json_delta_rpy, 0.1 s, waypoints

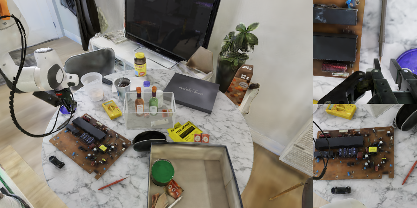R 432 286 48, 2 -1 -100, -11 99 -1, 22. Camera 133 -471 745, 60 42 -68, 59 -80 3

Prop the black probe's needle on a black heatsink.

{"arm": {"position": {"x": -0.7, "y": 1.0, "z": -2.0}, "rotation": {"roll": 0.4, "pitch": 0.8, "yaw": 0.9}}}
